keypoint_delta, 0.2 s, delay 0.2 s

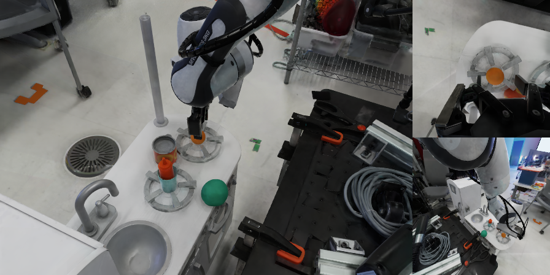R -14 745 681, 2 100 0, -22 0 -98, 69. Camera 820, 0 76 65, 100 0 0

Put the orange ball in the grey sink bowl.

R496523503495501495497500504
